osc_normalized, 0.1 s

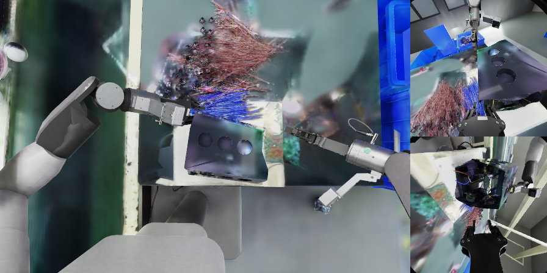R 310 -314 179, 37 78 -51, 10 51 86, 36. L 369 -62 131, -5 -76 -64, -95 24 -21, 22. Camera 255 -118 848, 6 6 -100, 1 -100 -6

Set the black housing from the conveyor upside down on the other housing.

[0.000, 0.000, 0.000, 0.000, 0.000, 0.000, -0.06, 0.004, 0.042, 0.029, 0.000, 0.000, 0.000, 0.37]
